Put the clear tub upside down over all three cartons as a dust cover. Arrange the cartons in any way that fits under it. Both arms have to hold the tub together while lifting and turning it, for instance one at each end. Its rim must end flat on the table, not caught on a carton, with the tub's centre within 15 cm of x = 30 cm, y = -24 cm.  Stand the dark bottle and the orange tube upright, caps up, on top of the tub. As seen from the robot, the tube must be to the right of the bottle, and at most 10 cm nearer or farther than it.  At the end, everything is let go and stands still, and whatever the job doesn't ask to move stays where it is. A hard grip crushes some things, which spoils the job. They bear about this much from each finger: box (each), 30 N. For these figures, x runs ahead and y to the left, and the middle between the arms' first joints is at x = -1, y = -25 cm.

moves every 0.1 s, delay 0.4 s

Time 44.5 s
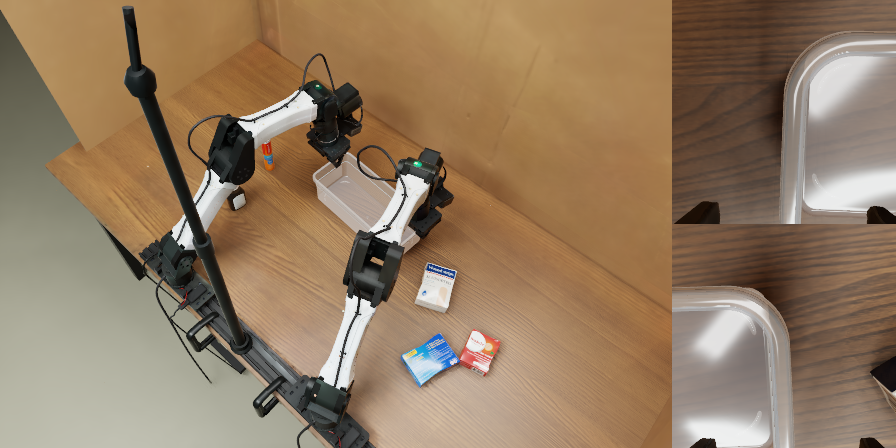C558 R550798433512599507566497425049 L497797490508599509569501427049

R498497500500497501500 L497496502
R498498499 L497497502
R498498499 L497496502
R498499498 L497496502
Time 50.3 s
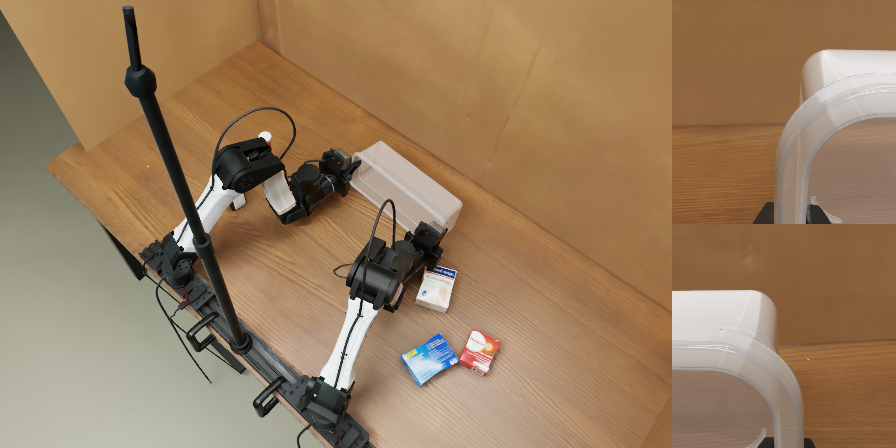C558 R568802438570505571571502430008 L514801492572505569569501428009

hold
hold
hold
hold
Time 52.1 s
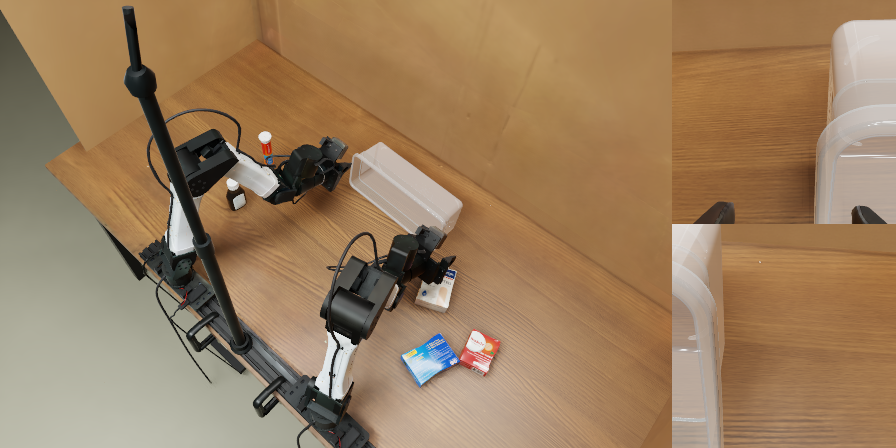C558 R565801420568542560570488430084 L503792488560542568572507431039

R493493487487473520500 L482486515471502515500
R490489493492475515500 L483494504475502512500
R487493498496479512500 L488498496481503507500
R488495505502485509500 L494501492487503501500
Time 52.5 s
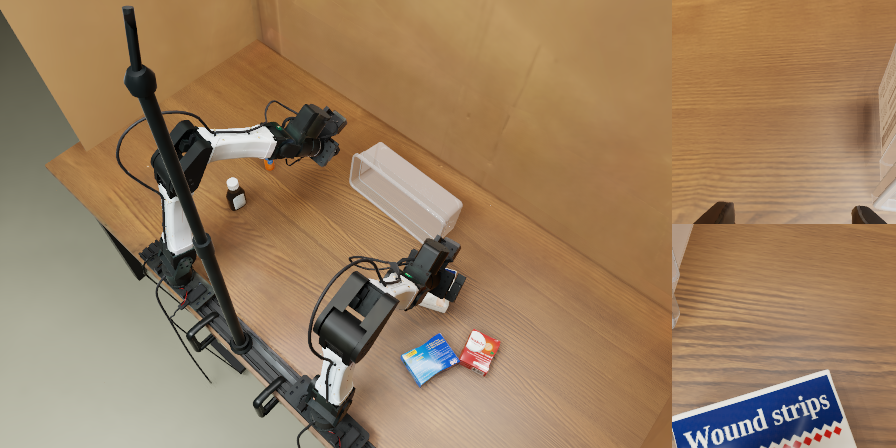C558 R564807408544574551581490443097 L495784493542573554572509431039

R494493510507492507500 L497503495491502497500
R498491513510497506500 L497505497492501496500
R499491512510499506500 L496505497492501497500
R499491512510500507500 L496505497493501497500
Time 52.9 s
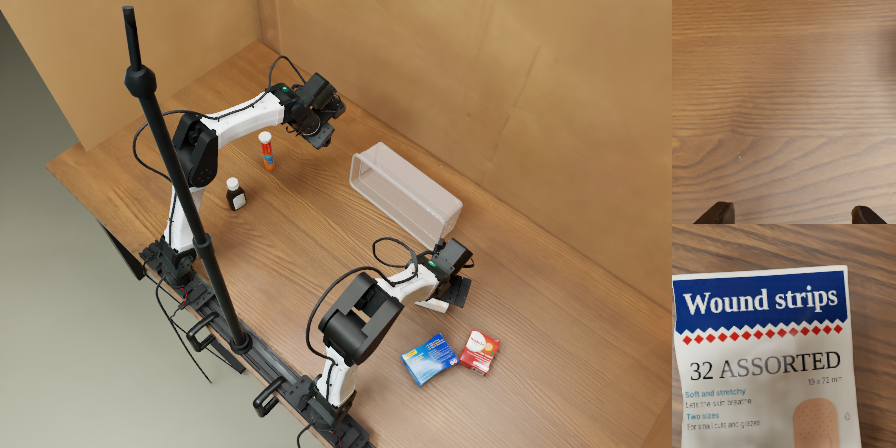C558 R561807400522589539593493463097 L490781495526589537571508430039

R499491512510500507500 L496505498493501497500
R497493511509500506500 L497505498494500497500
R494495509507499506500 L499504496495501498500
R494497508506500505500 L501504495496501499500
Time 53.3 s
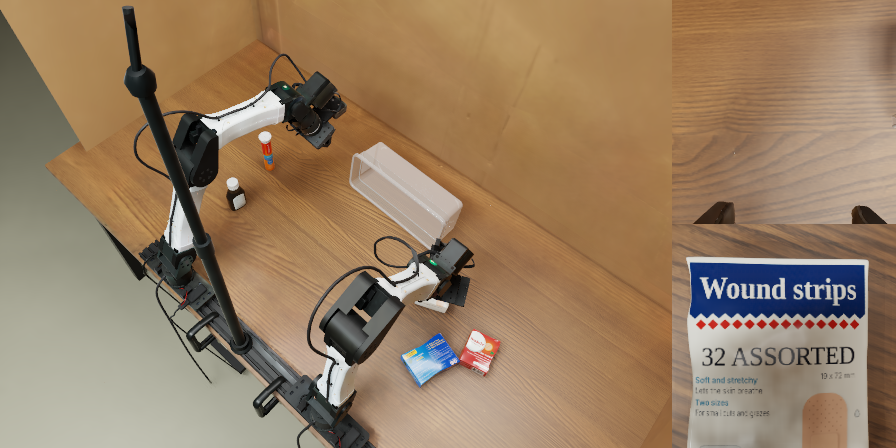C558 R561807400521590539594492468097 L490781495527590535570506429039

R496497506504500504500 L501503497
R498498503503500502500 L500502499
R499499501
hold
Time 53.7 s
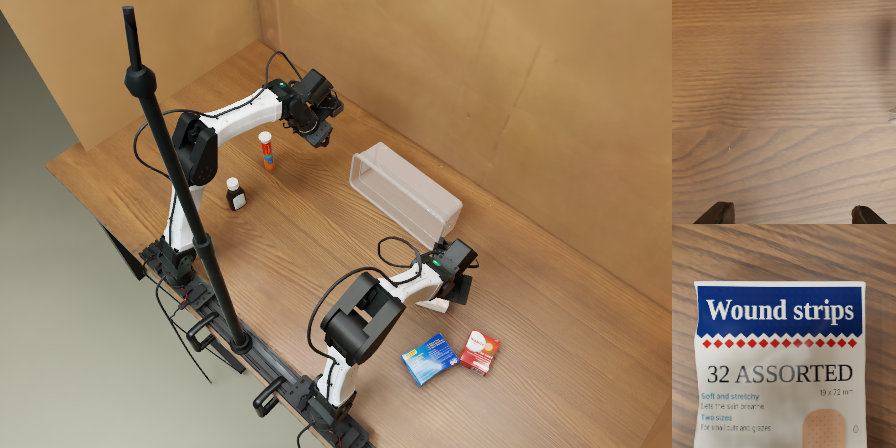C558 R561806401518588543595497468097 L489781495529591531570502429039

hold
hold
hold
hold
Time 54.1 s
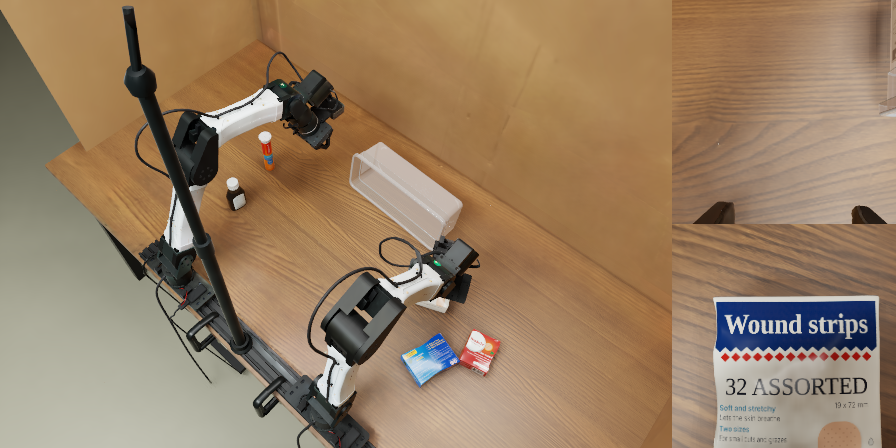C558 R560805403515587547595501468097 L490782494530591529570500428039

R499501499
R499501498
R499501498
R499501498
R499511497498500502500
R499521496496499503500
R499535499496499503500
R499544502496498503500
R501535505498499502500
R503522507499499500500
R502510505
R500507502
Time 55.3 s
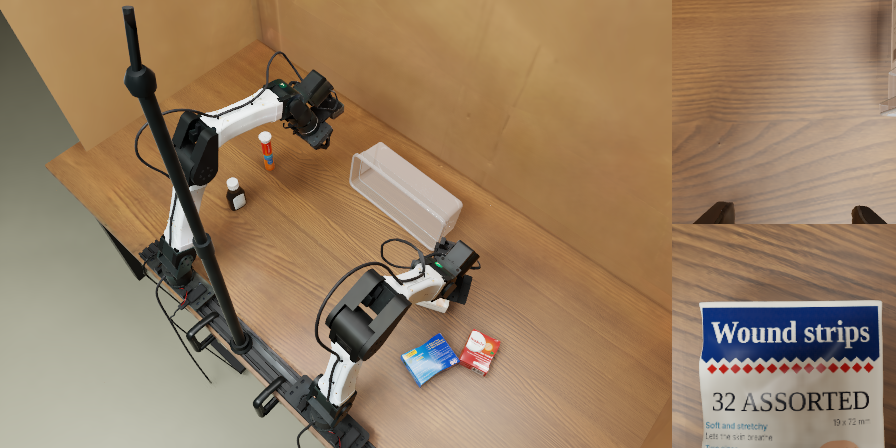C558 R562810404515587547595501468097 L489782494529591529570500428039

R499506501
R499506501
R499505501
R499505501
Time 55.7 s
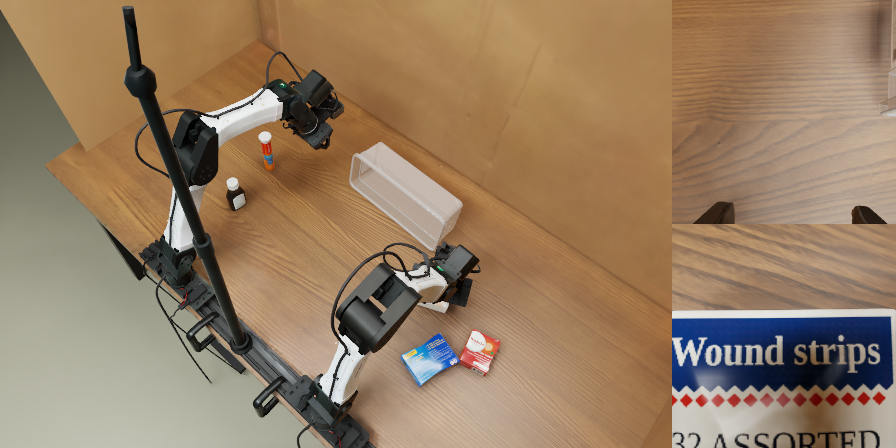C558 R563816405515587547595501468097 L489782494529591529570500428039

R499504501
hold
hold
hold
hold
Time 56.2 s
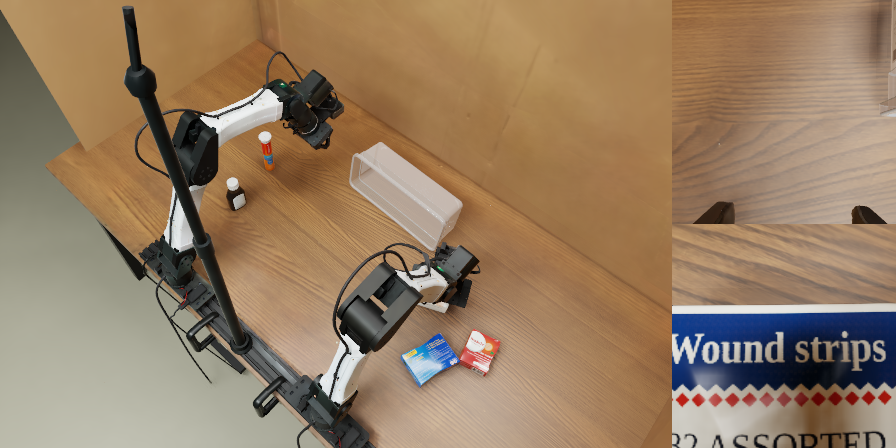C558 R563817405515588546595501468097 L489782494530591529570500428039

hold
R501499501
R501498501
R501498501
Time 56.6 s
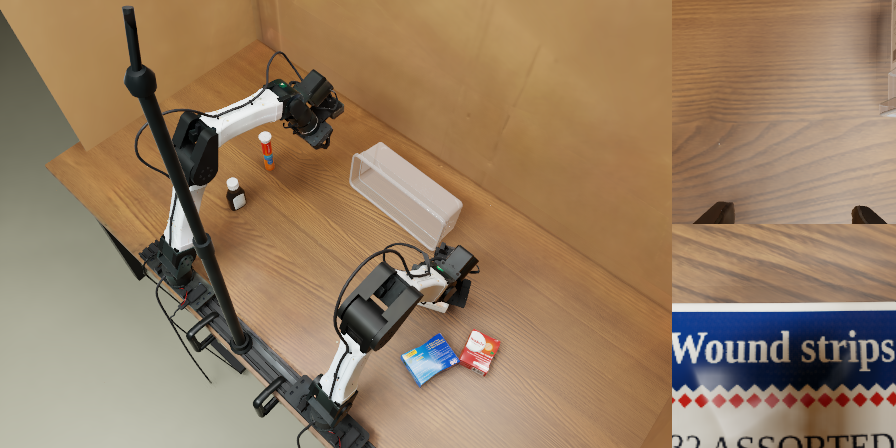C558 R563818405514588546595501468097 L490782494530591529570500428039

R501498501
R501498501
R501498501501500499495
R501498501501500499495
R501499500501500500492
R500499499500500500492
R500499500500500500492
R500499500500500500492
R500499500500500500492
R500500500500500500492
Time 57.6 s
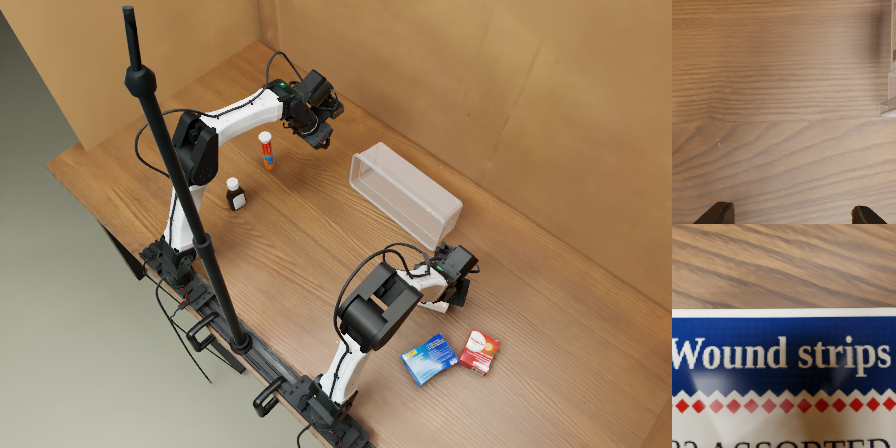C558 R563818406515587546595501468088 L490782494530591529570500428039

R500499500500500500492
R500499500500500500492
R500499500500500500492
R500499500500500500492
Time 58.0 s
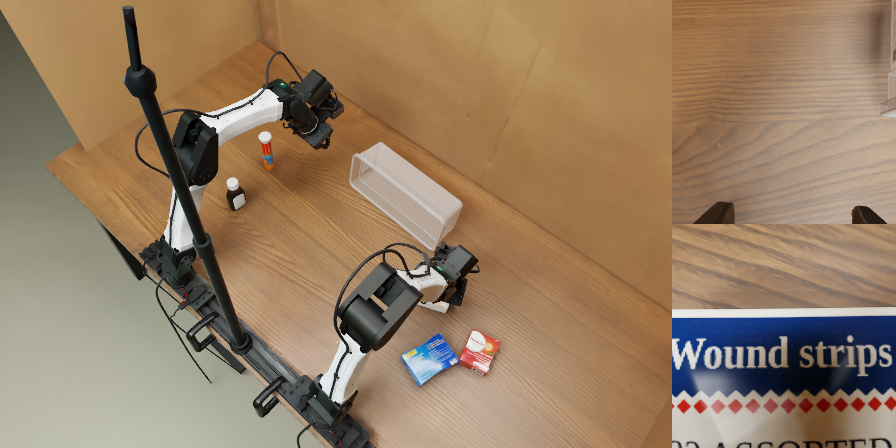C558 R563818406515587546595501468076 L490782494530591529570500428039

R500499500500500500495
R500499500500500500495
R500499500500500500506
hold
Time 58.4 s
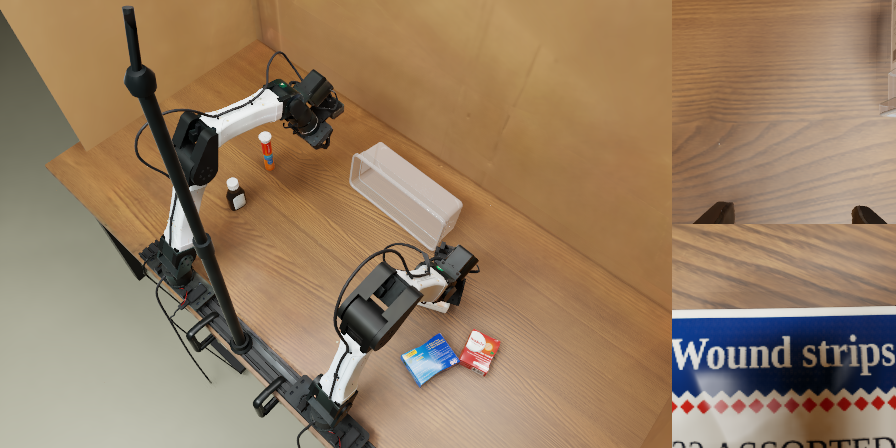C558 R563818406515587546595501468069 L490782494530591529570500428039

hold
hold
hold
hold
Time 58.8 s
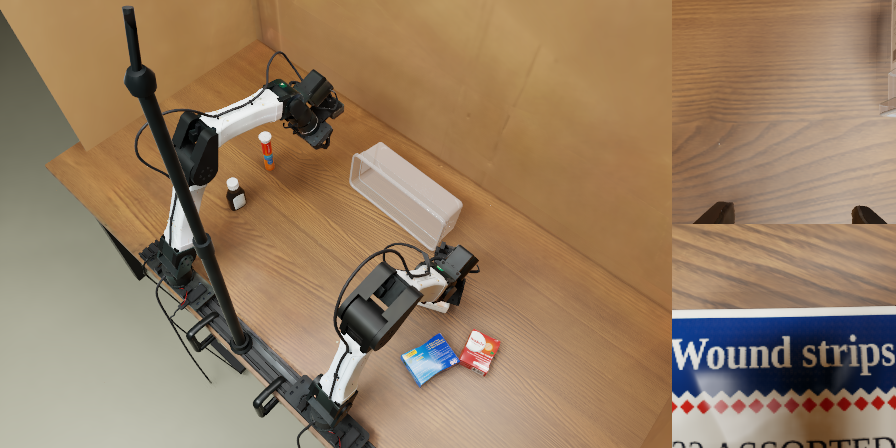C558 R563817406515588546595501468069 L490782494530591529570500428039

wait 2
R503486505502500498500
R506472510504499496500
R500457514505496495500
R494444517505494495500
R475457529503485497500
R461476540501477499500
R444494548500469501500
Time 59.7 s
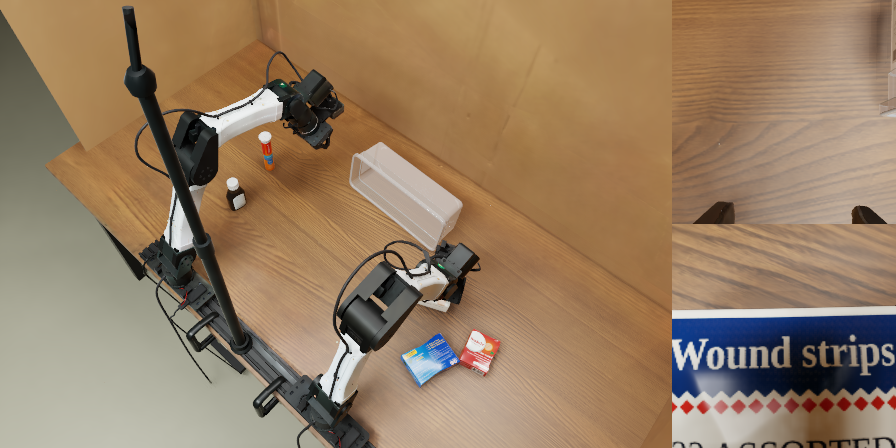C558 R563815406514588546595501468069 L490782494530591529570500428039

R437502553500465502500
R434508555501462502500
R433508555501461502500
R433506555501461502500
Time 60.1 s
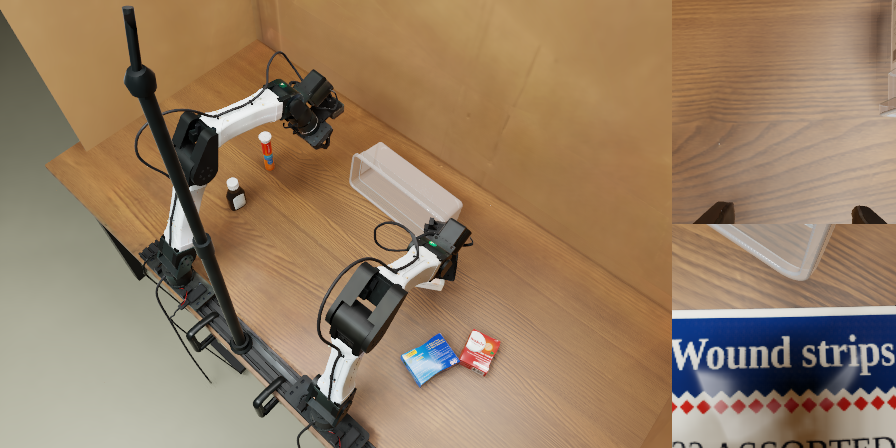C558 R555803416509587548599498484069 L490782494530591529570500428039

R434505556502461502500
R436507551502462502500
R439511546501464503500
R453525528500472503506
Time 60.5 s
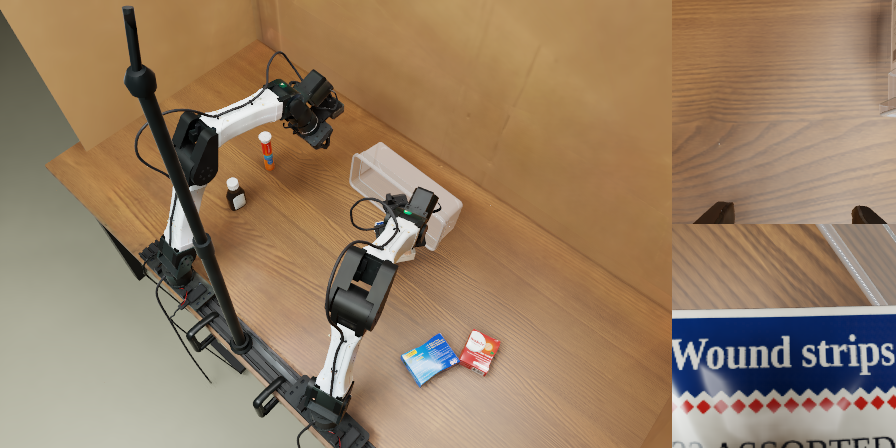C558 R533803434489588546597499524069 L490782494530591529570500428039

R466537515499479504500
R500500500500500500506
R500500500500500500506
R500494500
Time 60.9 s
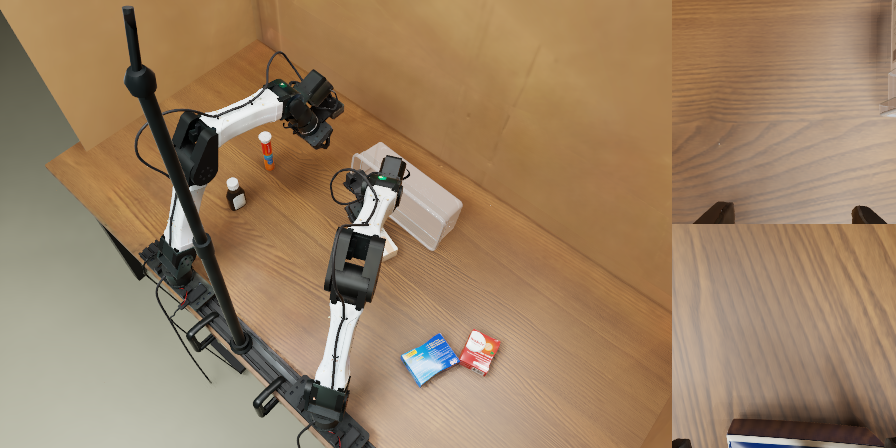C558 R513803451473588538581500559064 L490782494530591529570500428039

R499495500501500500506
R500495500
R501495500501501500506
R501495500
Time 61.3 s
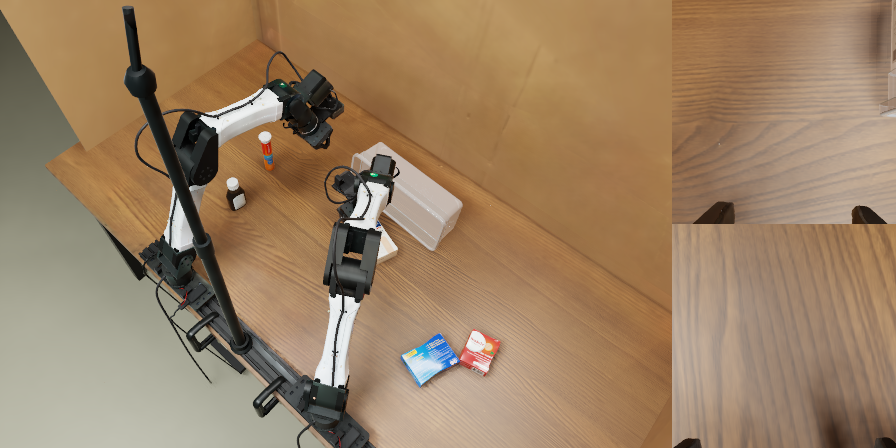C558 R509808453469589534575501566058 L490782494530591529570500428039

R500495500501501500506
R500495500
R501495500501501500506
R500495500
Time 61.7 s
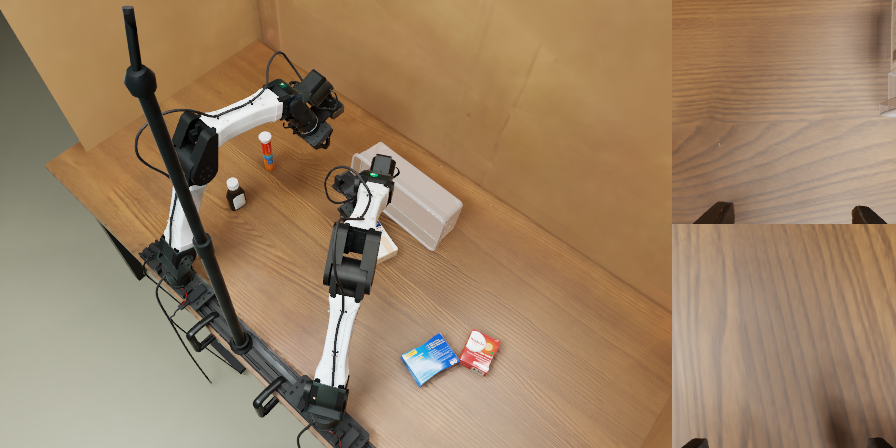C558 R509808453469589534575501566053 L490782494530591529570500428039

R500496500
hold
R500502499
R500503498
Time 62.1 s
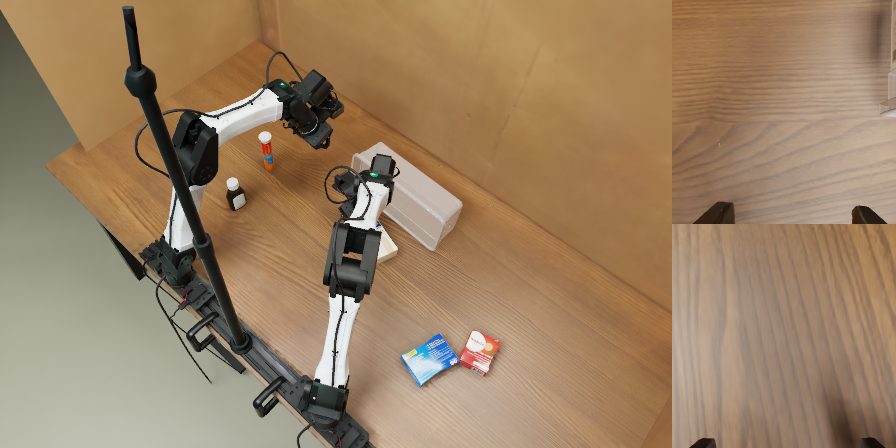C558 R509807453469589535575500566048 L490782494530591529570500428039

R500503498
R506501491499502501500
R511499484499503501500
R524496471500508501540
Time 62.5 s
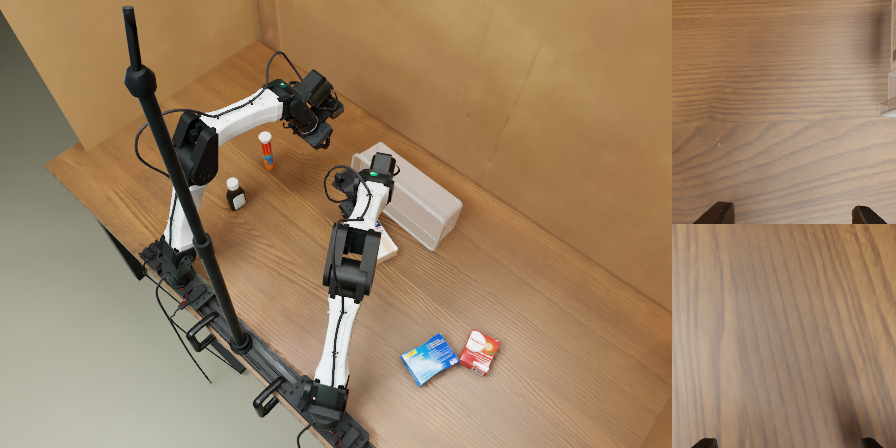C558 R509806454469588536575500566048 L490782494530591529570500428039

R539493463501513502540
R545492459501516502528
R543493462502516503510
R525498477501510503505
R511502491500505503500
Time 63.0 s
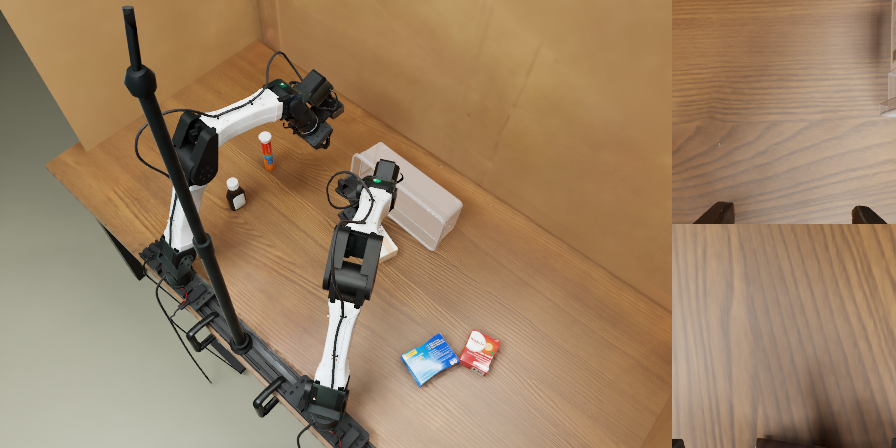C558 R513806447471588537578500562078 L490782494530591529570500428039

R501504499
R497504500
R497505499
R497504499
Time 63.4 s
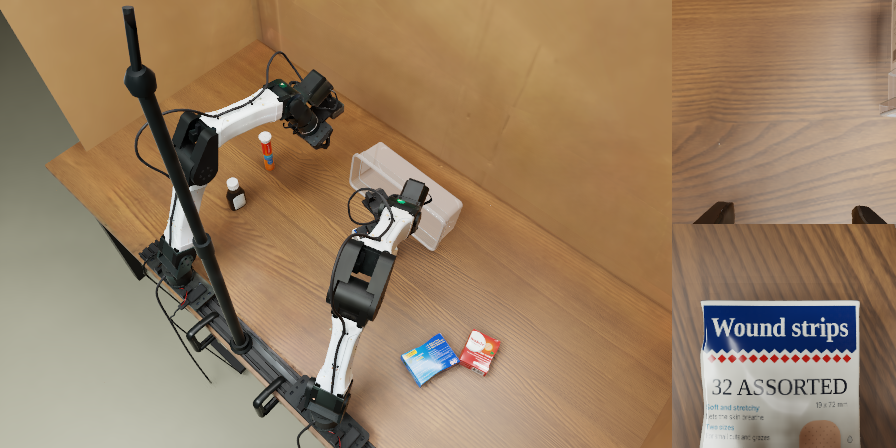C558 R527803436478587543588499548097 L490782494530591529570500428039

R497505499
R497504500
R497504500
R498504500
R499504500
R499504499
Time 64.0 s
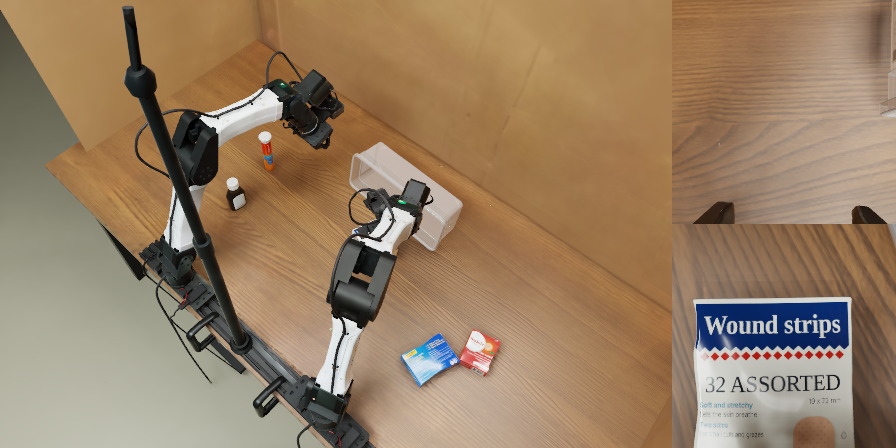C558 R527803436478587543588499547097 L489782494530591529570500428039

R499505499
R500505499
R500505499
R497515497497499501500
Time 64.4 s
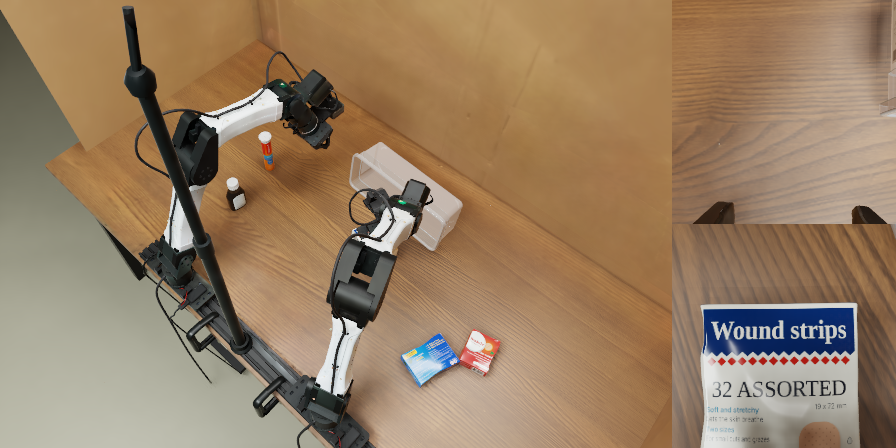C558 R526803437476587544588500548097 L489782494530591529570500428039

R493526495495498502500
R491538497494497503500
R490544500495497502500
R490540504497497500500
R491533505498498500500
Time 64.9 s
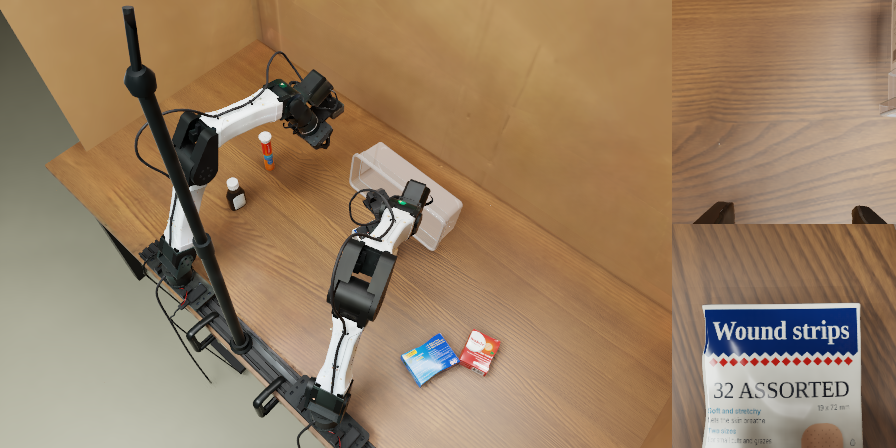C558 R526805436476587543588501548097 L489782494530591529570500428039

R497514507500499498500
R502499508502500498500
R503495506502500497500
R502495506502500498500
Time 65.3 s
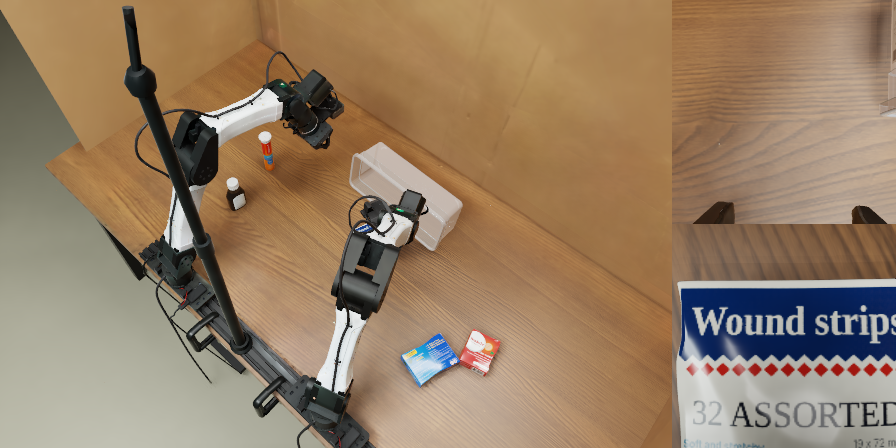C558 R524817437473588540587504549097 L489782494530591529570500428039

R502495505
R502496505
R502495505
R502496505
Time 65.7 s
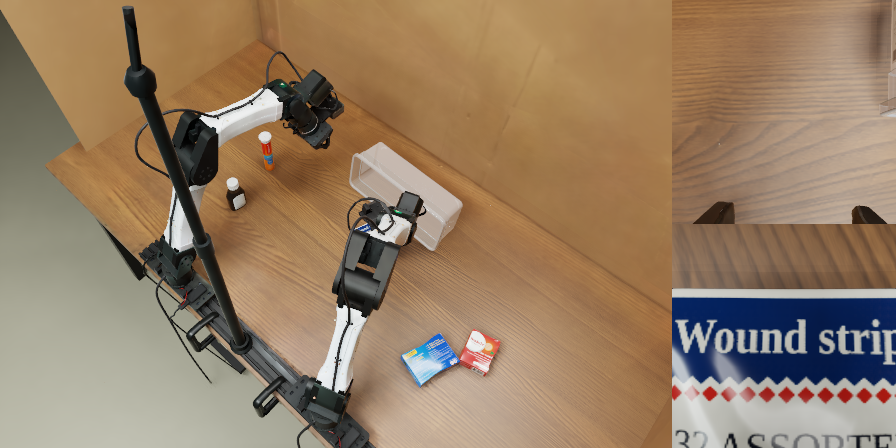C558 R524819438473588540587504550097 L489782494530591529570500428039

R502496504
R502496504
R502496504
R502496504
R502496504
R502497502
R501498501
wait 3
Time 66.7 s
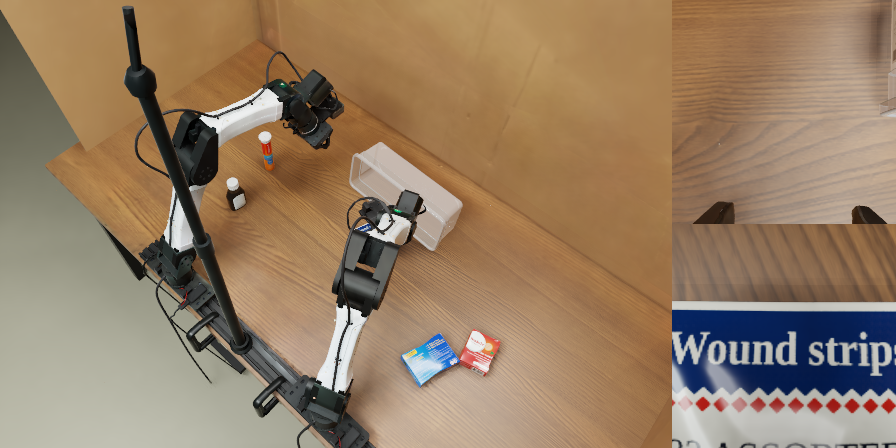C558 R524819439474587541587503550097 L489782494530591529570500428039

hold
R500499500500500500495
R500499500500500500495
R500499500500500500491
R500499500500500500491
R500500500500500500491
R500500499500500500491
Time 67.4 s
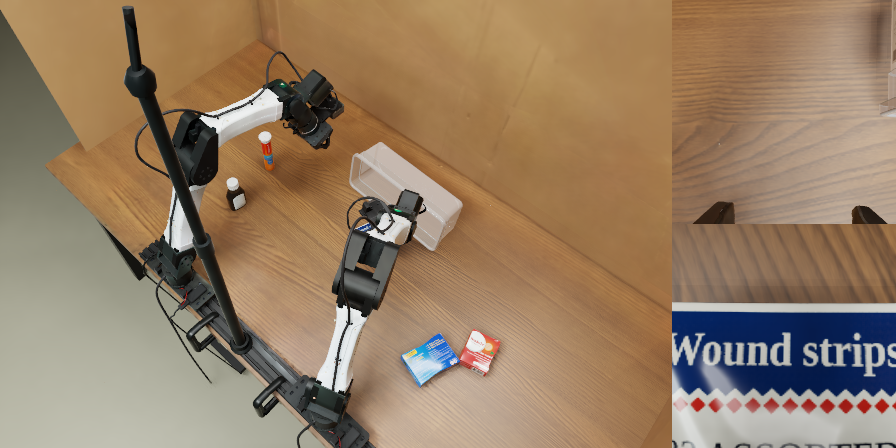C558 R524819439474588541587502550094 L489782494530591529570500428039

R500500499500500500491
R500500499500500500491
R500500499500500500491
R499500499500500500491
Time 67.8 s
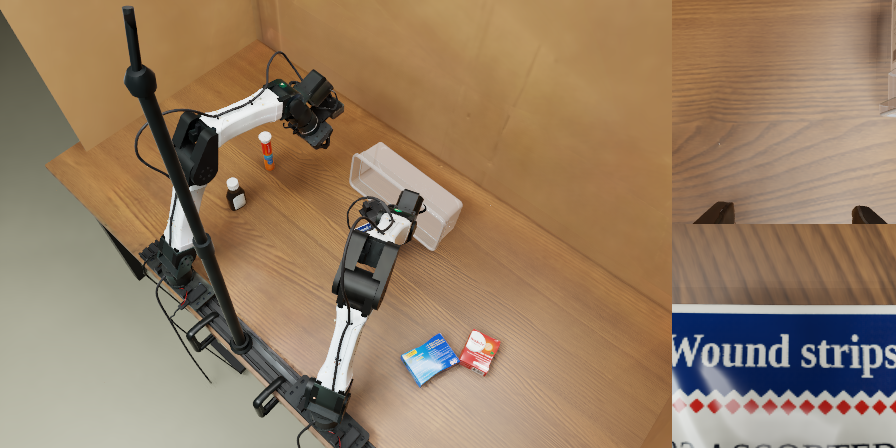C558 R524818439474588541587502550080 L489782494530591529570500428039

R500500499500500500491
R500500499500500500495
R500500499500500500495
R500500499500500500495
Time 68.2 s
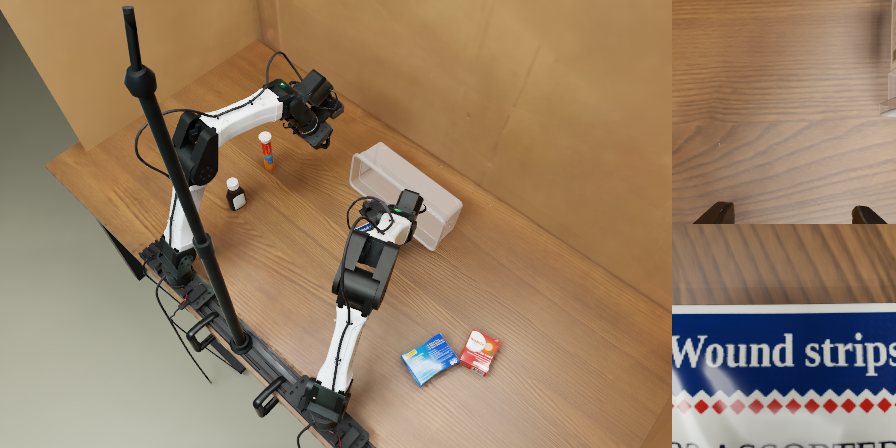C558 R524818439475588541587502550069 L489782494530591529570500428039

R499500499500500500505
hold
hold
hold
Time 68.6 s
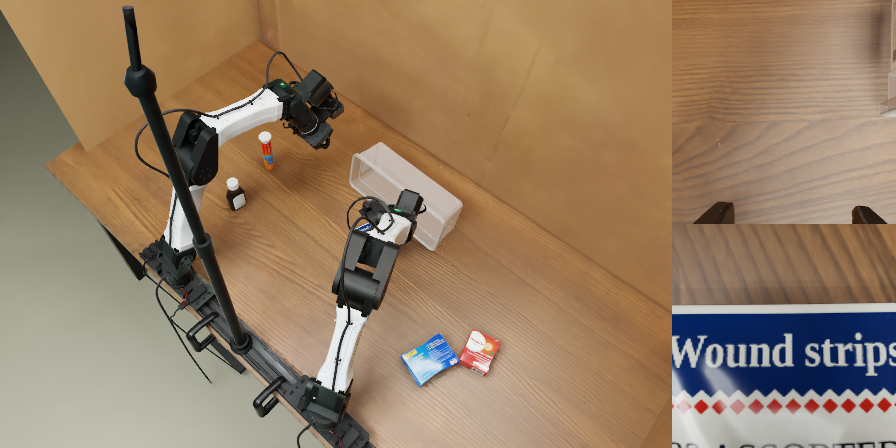C558 R524818439475588541587502550069 L489782494530591529570500428039

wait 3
R500487504502500499500
R500474509504499498500
R494466514503497499500
R490462519502495499500
R477467533502488499500
R464474541503483499500
R461499542502481500500
R462528531498481501500
R477552510493487503500
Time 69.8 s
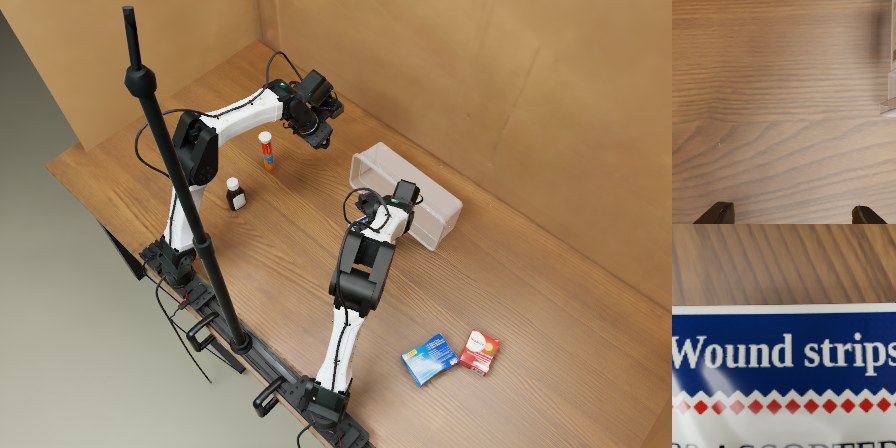C558 R521810441473588539585503553069 L489782494530591529570500428039

R489561496492492503500
R498549495496496503500
R500541495497498503500
R500526498498498503500
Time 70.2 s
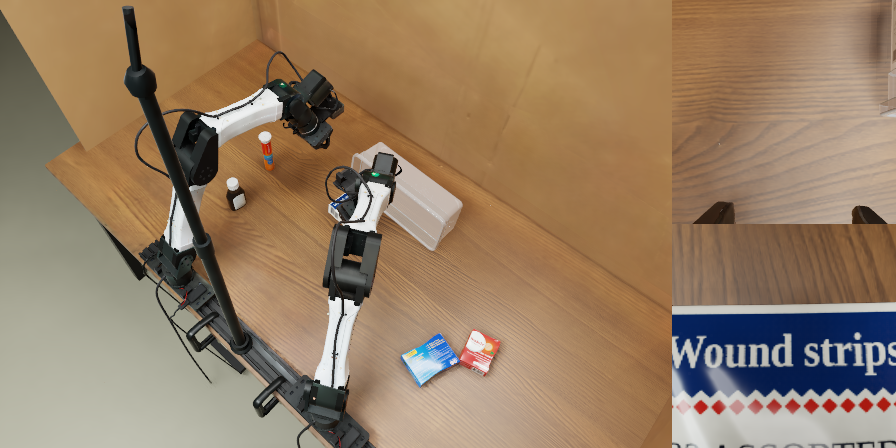C558 R508806453468588536575500566069 L489782494530591529570500428039

R501515501500498502500
R500512500500498502500
R500513498499498503500
R500514496498498503500
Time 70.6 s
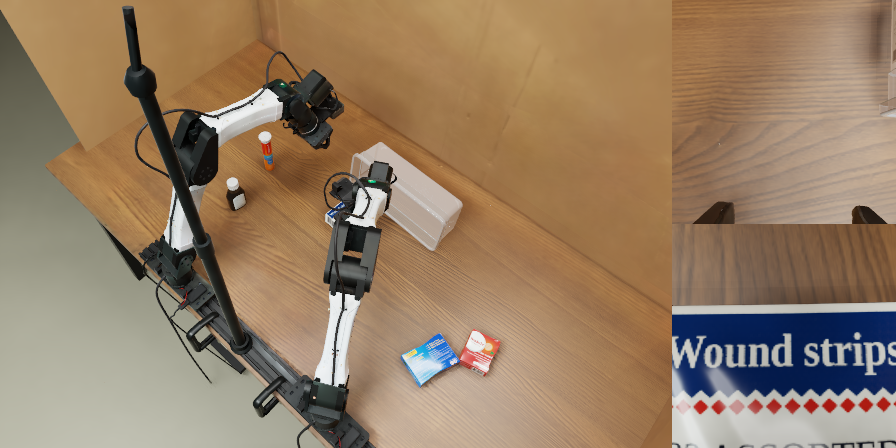C558 R507816454467588534573500569069 L489782494530591529570500428039

R499514497498498503500
R499514497498498503500
R499514496498498503500
R499514497497498503500
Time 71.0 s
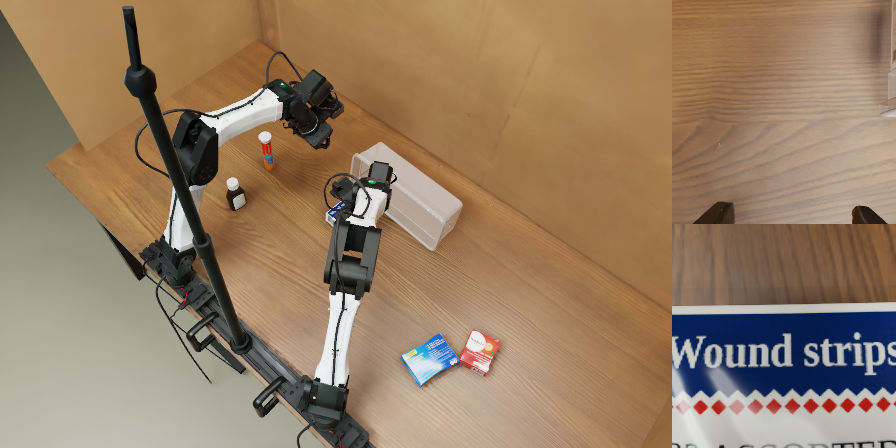C558 R507816455468588535572499569069 L489782494530591529570500428039

R500513497497499502500
R502508498
R502503500
R502503500
R502503500
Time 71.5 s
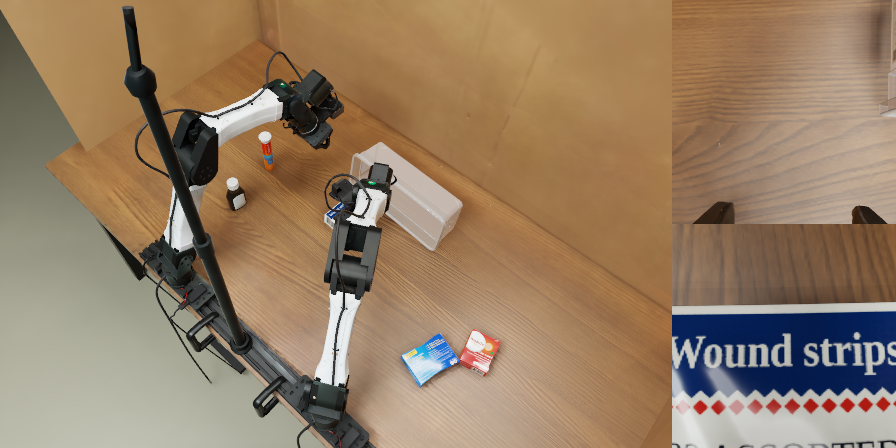C558 R506818455465587534571501570069 L489782494530591529570500428039

R502503500
R502503500
R502503500
R502503500
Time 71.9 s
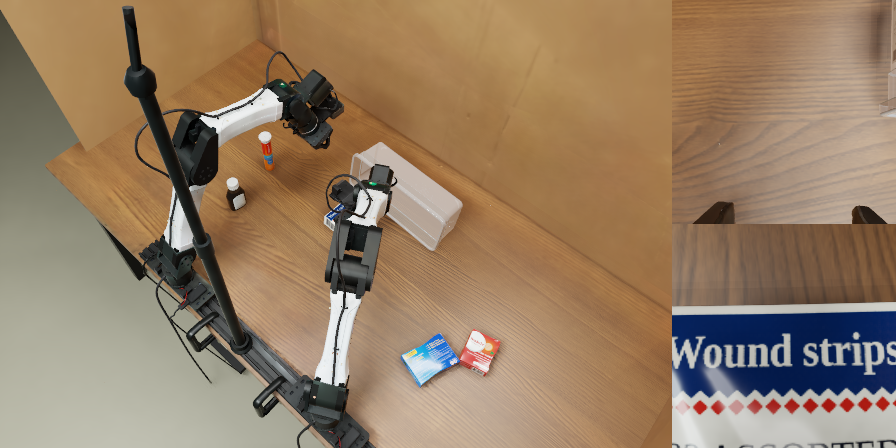C558 R506818454464587533571502571069 L489782494530591529570500428039

R502503500
R502503500
R502503500
R502503499500501499529
R502502499500500499529
R501499499500500499515
R499492500
